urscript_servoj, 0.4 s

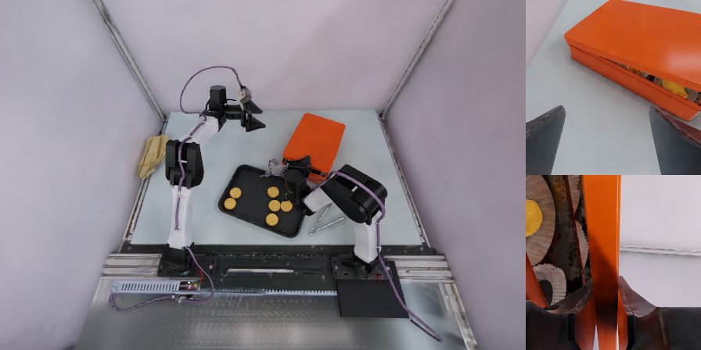R joints 43 116 41 62 52 -77, 402 -139 102, 98 -16 -14, 13 -8 99, 15. L joints -10 142 122 -4 68 22, 565 46 175, 17 -98 -14, -99 -17 1, 79. Camera -119 13 857, 51 3 -86, 1 -100 -3
servoj([0.7544, 2.0299, 0.7170, 1.0906, 0.9015, -1.3418]) # right
rq_move(208) # right
servoj([-0.1800, 2.4769, 2.1242, -0.0691, 1.1890, 0.3818]) # left
rq_move(2) # left

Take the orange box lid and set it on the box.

servoj([0.7679, 2.0530, 0.7165, 1.0610, 0.9130, -1.3097]) # right
rq_move(213) # right
rq_move(1) # left
